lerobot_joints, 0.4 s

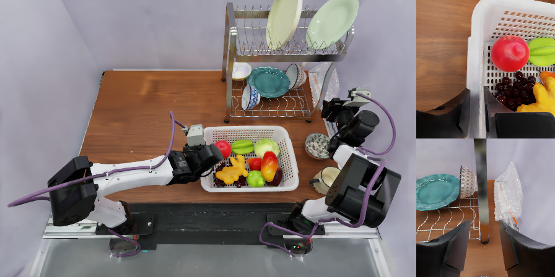R joints -31 83 36 44 -27 -2, 405 -455 208, 100 -6 -5, -6 -100 3, 44. L joints -64 85 52 -24 -37 -60, 223 28 103, 74 -12 -67, 4 -98 22, 15. Camera -115 13 857, 49 0 -87, 0 -100 0
{"right_j1.pos": -30.8, "right_j2.pos": 83.0, "right_j3.pos": 36.4, "right_j4.pos": 44.2, "right_j5.pos": -27.4, "right_j6.pos": -2.5, "right_grip.pos": 51, "left_j1.pos": -63.9, "left_j2.pos": 85.2, "left_j3.pos": 51.8, "left_j4.pos": -23.7, "left_j5.pos": -37.4, "left_j6.pos": -60.1, "left_grip.pos": 18}

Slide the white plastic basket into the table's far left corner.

{"right_j1.pos": -30.8, "right_j2.pos": 83.0, "right_j3.pos": 36.4, "right_j4.pos": 44.2, "right_j5.pos": -27.4, "right_j6.pos": -2.5, "right_grip.pos": 51, "left_j1.pos": -61.4, "left_j2.pos": 82.5, "left_j3.pos": 49.6, "left_j4.pos": -24.9, "left_j5.pos": -36.1, "left_j6.pos": -56.3, "left_grip.pos": 0}
